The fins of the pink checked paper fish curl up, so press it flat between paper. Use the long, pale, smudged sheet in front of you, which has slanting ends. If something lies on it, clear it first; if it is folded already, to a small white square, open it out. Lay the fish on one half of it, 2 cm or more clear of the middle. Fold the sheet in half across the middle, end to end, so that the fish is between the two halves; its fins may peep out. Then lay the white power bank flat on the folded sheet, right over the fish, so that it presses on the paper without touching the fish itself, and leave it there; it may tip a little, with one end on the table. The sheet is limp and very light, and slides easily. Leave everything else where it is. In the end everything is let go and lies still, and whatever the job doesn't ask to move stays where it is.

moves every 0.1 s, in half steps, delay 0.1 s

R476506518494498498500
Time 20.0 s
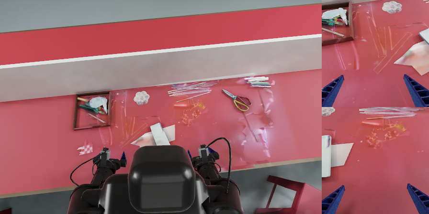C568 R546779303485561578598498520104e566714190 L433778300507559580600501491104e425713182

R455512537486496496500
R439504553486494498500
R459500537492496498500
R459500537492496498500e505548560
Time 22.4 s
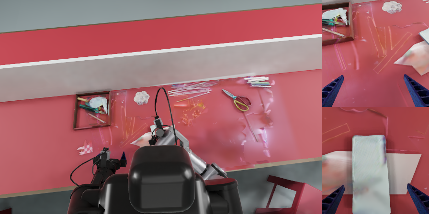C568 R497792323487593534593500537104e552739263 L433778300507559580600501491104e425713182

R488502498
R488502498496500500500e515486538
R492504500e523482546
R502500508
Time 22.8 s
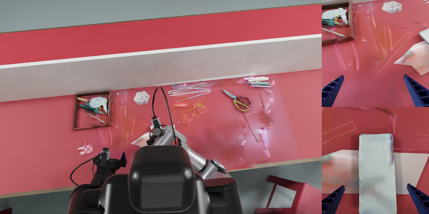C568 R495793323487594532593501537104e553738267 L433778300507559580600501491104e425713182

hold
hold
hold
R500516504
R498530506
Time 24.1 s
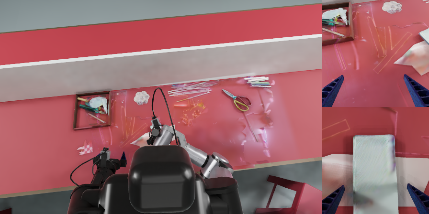C568 R494801325488594532593500536104e556735272 L433778300507559580600501491104e425713182

R500512498e512490516
R502508502
R500504500500500500460
R502502500500500500460
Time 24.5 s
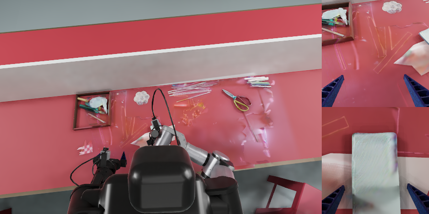C568 R494803324488594532593500536090e557734274 L433778300507559580600501491104e425713182

R500500500500500500468
R500500500500500500485
R500500500500500500485
R500500500500500500485
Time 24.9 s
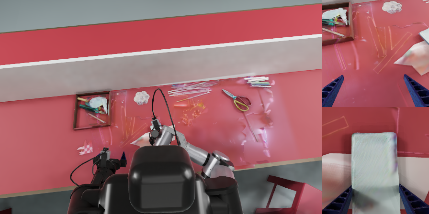C568 R494803324488594532593500536074e558733274 L433778300507559580600501491104e425713182

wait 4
R518464506500498500490
R534430512500496500490
R550442525504492502490
R556476527504490502490
R570496523500492500490
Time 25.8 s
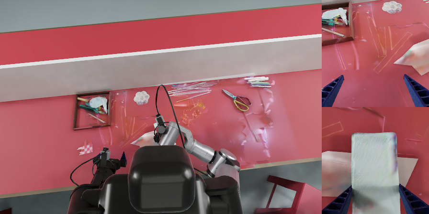C568 R505795327487594531591499541074e566731275 L433778300507559580600501491104e425713182

R540494515
R544494511502496502490
R554496509502490502490
R574498513502492500490
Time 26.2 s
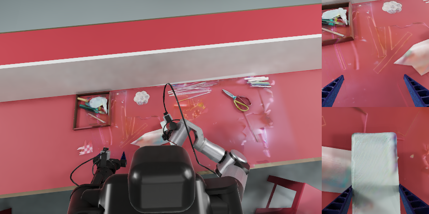C568 R516795330485594530589500546074e575728273 L433778300507559580600501491104e425713182

R542496507
R544498497500494500490
R554498489500490502490
R574500491502492500490
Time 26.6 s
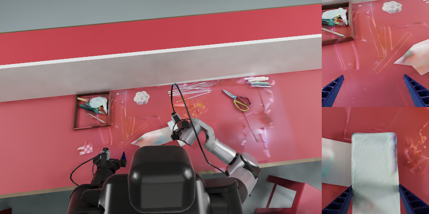C568 R527795329483594529586500551074e585724270 L433778300507559580600501491104e425713182

R542498493
R540500485500496500490
R548500475500492502490
R568504471502492500490
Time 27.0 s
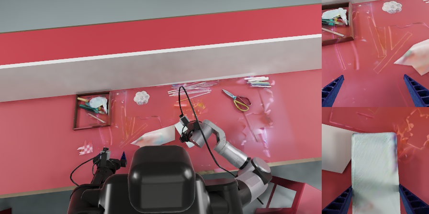C568 R538795325481594528584500555074e593720264 L433778300507559580600501491104e425713182

R538500483
R534504484500496500490
R536506483500492500490
R544510481
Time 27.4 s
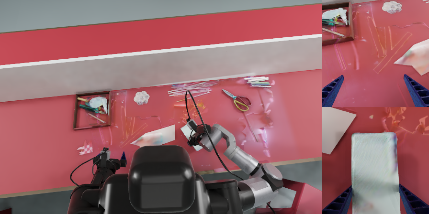C568 R547797321480594527581500559074e600715258 L433778300507559580600501491104e425713182

R532508486502496500490
R522506490
R510510496
R500514502
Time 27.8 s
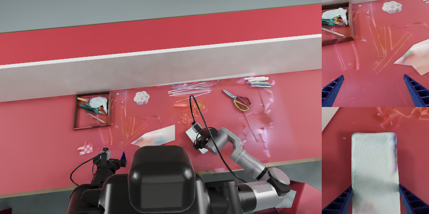C568 R552799319480594527580500560074e603712254 L433778300507559580600501491104e425713182

R500516502
R500514500
R500512500
R500512500
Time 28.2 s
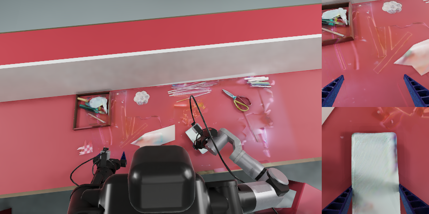C568 R552802319480594528580499560074e602713254 L433778300507559580600501491104e425713182

R500512500
R500510500
R500506500
hold
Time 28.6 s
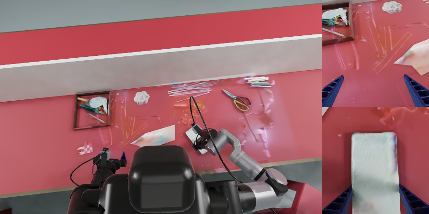C568 R552804319480594527580500560074e602714253 L433778300507559580600501491104e425713182

hold
hold
hold
R500500502500500502525 L472510506488496500500
R500500502500500500525 L444522513476494500500
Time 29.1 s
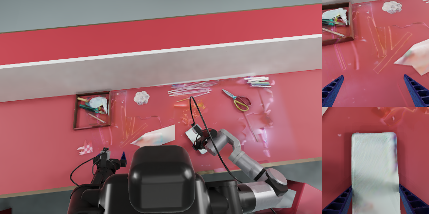C568 R552804319479594528579500561080e602714253 L431780299507563577600499492104e423715184

R502500500500500500518 L450510521484496502500
L450510521484496500491
L442522517476494498491
L446514519482494502495
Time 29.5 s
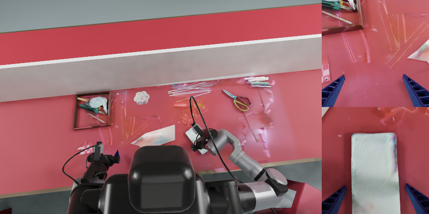C568 R552804319479594528580500561098e602713253 L420784302504575566600498496096e414721192

R502478498 L448514519482494502495
R502454496 L440522517476494500495
R500458498 L448514519484494502500
R500458498 L448516517482494500494
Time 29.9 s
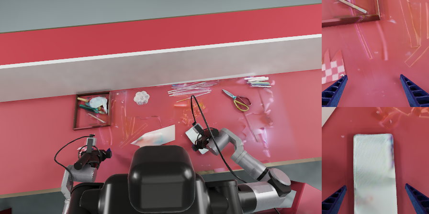C568 R552797319479594528580500561098e604710253 L409788305501583556600499501091e404725204

R502450494 L440524515474494498495e443502571
R500456500 L444514519482494502500
R498480500 L450514517482494502495
R500496500 L450520513480494500495
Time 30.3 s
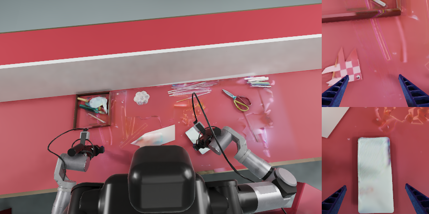C568 R553790318479594528580500561098e607707253 L400792307500591541600498505084e396725216

L448514517482494500500
L470510506488496500500
L476506508492498500495
L476510506490498500495
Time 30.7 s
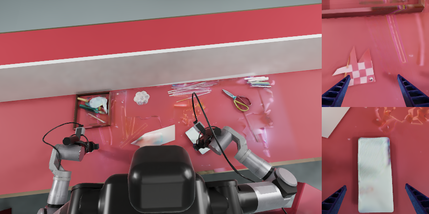C568 R553790318479594528580500561098e607707253 L392794309499595532600499508080e392725225

L474508508490496500500
L480506506492498500500
L484506504494498500500
L488506502
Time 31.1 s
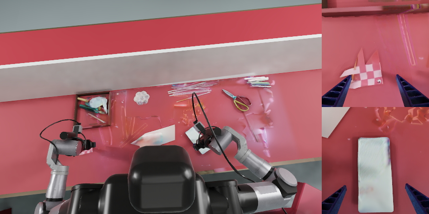C568 R553790318479594528580500561098e607707253 L388796311498596527599500510077e390725230

L490504502496500500500
L490502502494500500500
L490502504
L490504504496498500500
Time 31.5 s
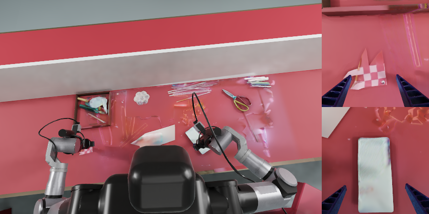C568 R553790318479594528580500561098e607707253 L386797311498597524599500510077e390724232

L494504502
hold
hold
hold
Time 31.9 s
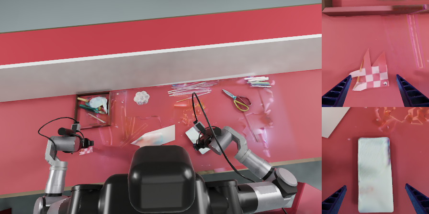C568 R553790318479594528580500561098e607707253 L385797311497597523599500511077e390724234

hold
L500514502
L500526502
L502528500
L502522500
L502518502
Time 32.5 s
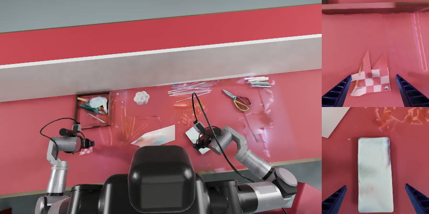C568 R553790318479594528580500561098e607707253 L385802312497597523599500511077e391725234

L502514500
L502512500
L502512500
L502512500
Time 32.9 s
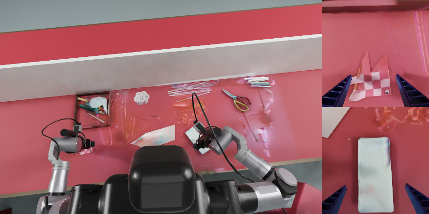C568 R553790318479594528580500561098e607707253 L385804312497597523599500511077e391726234

L502510500
L500510500
L502506502500502500462
L502504500500502500462
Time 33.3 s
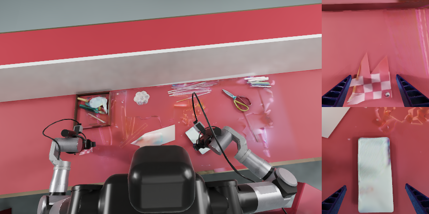C568 R553790318479594528580500561098e607707253 L385806312497597523599500511056e392726235

L502502500500500500476
L500502500500500500492
L500502500500500500492
L500502500500500500492
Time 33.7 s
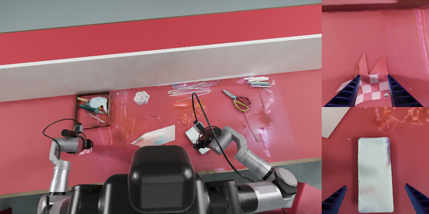C568 R553790318479594528580500561098e607707253 L385806312497597523599500510048e391726235

L502502498
L500500498
L500500500
hold
L508462502500504500490
L516424506500508500490
L526434520502522500490
L538468523502534500490
L548484521500538500490
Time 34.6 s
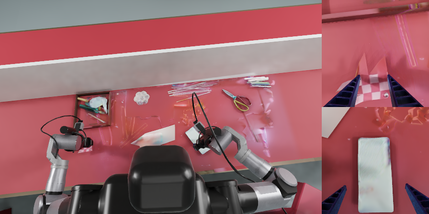C568 R553790318479594528580500561098e607707253 L391796314501597522600500496048e389724236

L550486523500540500490
L552486525502540500490
L550486525502538502490
L550488523500538502490
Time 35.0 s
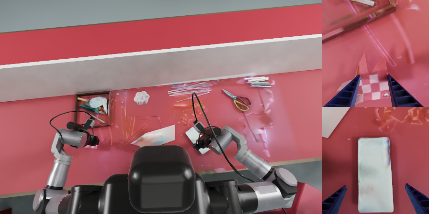C568 R553790318479594528580500561098e607707253 L401794318507597521595500468048e388723242

L552488523500540500490
L550488521500540500490
L548490519500538500490
L550490517500538500490
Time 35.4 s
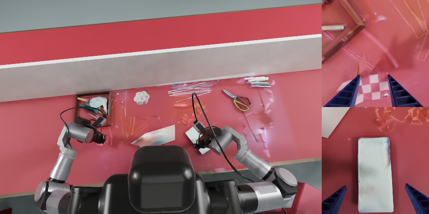C568 R553790318479594528580500561098e607707253 L412792322513597518582500443048e389723249

L550492515500538500490
L550494513500538500490
L550496509500538500490
L552496507500538500490
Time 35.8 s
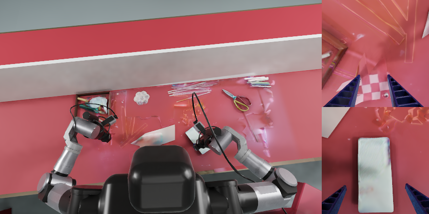C568 R553790318479594528580500561098e607707253 L423791325518597514562500422048e391722255

L552496505500538500490
L554498501500538500490
L552500497500538500490
L554502495500538500490
